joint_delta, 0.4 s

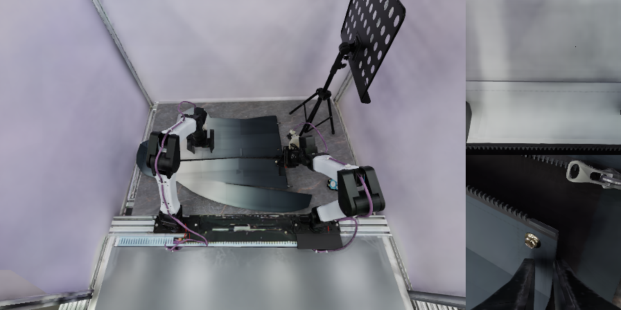R joints 9 84 36 -5 -25 11, 289 -175 46, 46 52 -72, 24 -85 -46, 12. L joints -13 118 86 -48 -3 -15, 380 218 30, 17 1 -99, 5 -100 0, 87. Camera -174 23 944, 50 3 -87, 1 -100 -3

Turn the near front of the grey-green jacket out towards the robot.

R526337319737532489488 L501507502495501504500
